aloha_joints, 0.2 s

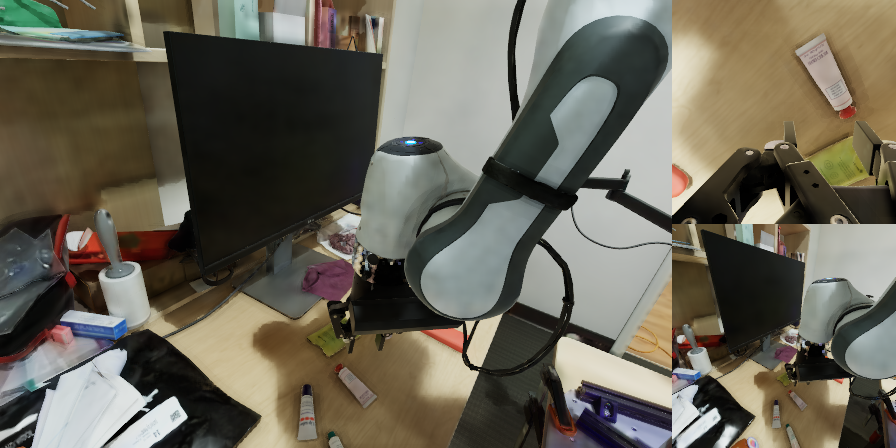R joints 31 6 -27 -157 -7 168 57, 416 12 80, 9 -7 -99, 71 70 1, 46. Camera 248 398 507, 47 -76 -45, -82 -56 8
[0.532, 0.110, -0.476, -2.736, -0.128, 2.931, 0.994, 0.52]

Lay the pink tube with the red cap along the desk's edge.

[0.447, 0.135, -0.362, -2.750, -0.141, 3.018, 0.577, 0.52]
